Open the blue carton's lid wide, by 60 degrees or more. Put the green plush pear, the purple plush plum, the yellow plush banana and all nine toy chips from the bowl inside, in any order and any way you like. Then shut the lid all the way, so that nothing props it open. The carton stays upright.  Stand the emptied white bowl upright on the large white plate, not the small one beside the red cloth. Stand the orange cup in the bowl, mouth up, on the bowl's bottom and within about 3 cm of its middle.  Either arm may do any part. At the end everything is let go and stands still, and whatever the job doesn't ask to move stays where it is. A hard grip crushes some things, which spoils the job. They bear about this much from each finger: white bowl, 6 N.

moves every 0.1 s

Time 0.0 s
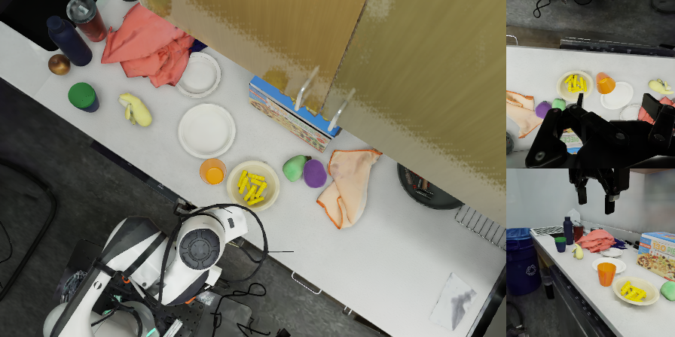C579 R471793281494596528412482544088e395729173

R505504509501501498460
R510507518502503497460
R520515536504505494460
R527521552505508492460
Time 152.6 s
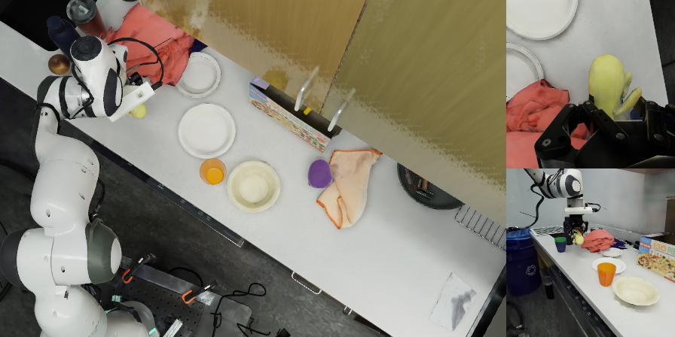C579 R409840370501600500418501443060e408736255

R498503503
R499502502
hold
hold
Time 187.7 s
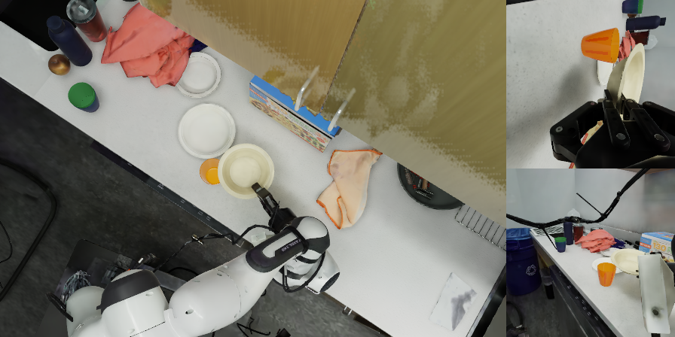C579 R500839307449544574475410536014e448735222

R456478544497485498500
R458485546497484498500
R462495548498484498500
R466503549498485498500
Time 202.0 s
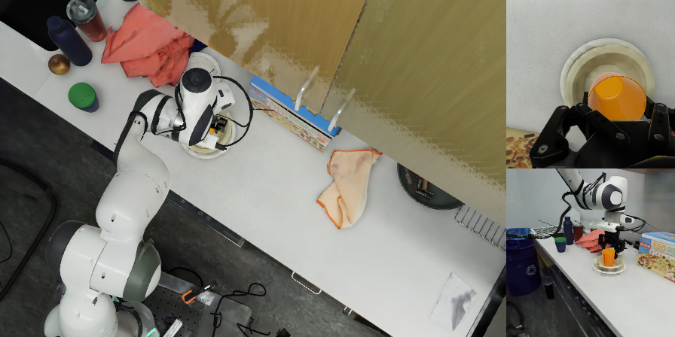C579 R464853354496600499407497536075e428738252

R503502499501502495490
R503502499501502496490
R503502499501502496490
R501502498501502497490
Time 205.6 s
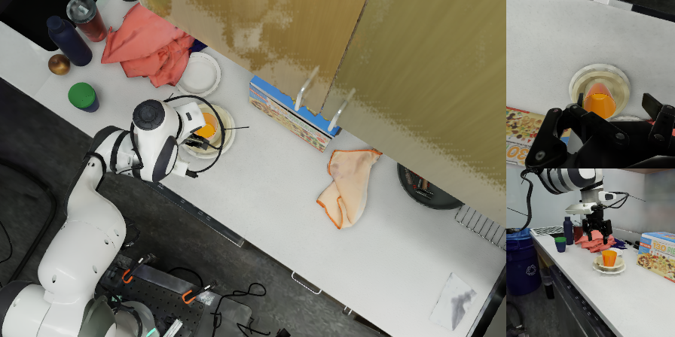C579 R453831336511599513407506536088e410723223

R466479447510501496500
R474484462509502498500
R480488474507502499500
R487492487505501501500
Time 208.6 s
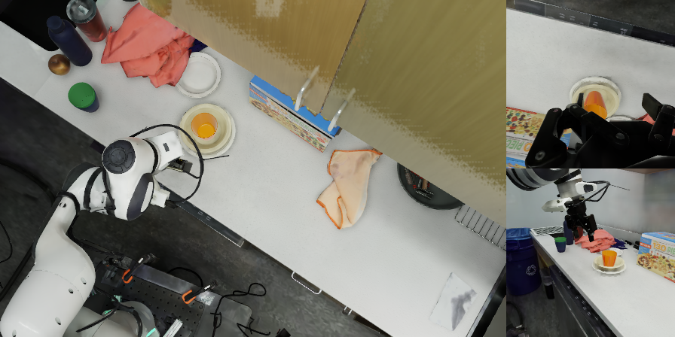C579 R444826323514597522408505538088e399721204

done
